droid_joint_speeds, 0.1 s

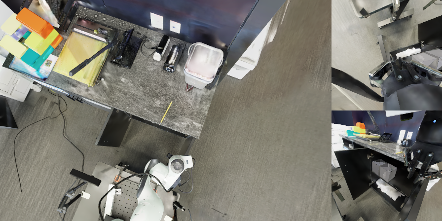R joints -27 22 10 -126 -7 151 3, 541 -164 391, 4 -1 -100, 26 97 0, 18. Camera 574 -81 1833, 16 7 -98, 40 -92 0

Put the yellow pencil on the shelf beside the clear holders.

[0.06, -0.13, 0.12, -0.08, -0.03, 0.26, 0.07, 0.73]
